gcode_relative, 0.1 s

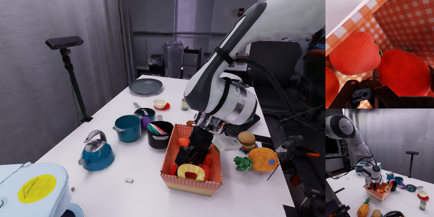R 570 128 46, 26 43 -86, 46 73 50, 69. Camera 518 512 525, 27 -81 -51, -95 -32 0

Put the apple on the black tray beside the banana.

G91 G1 X1.3 Y0.2 Z5.9 A0.0 B0.0 C0.0 S28.8
